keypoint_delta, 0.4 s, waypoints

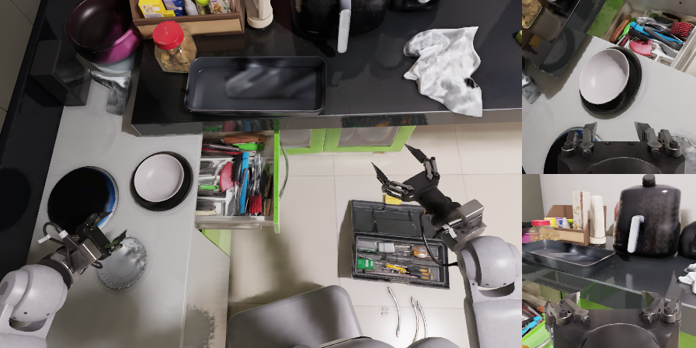R 221 812 347, -45 25 86, 88 -3 47, 88. L -440 869 219, 7 79 61, 53 49 -69, 54. Camera 1004, -9 93 36, 100 10 0

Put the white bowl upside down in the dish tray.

L541510546470508481526520479
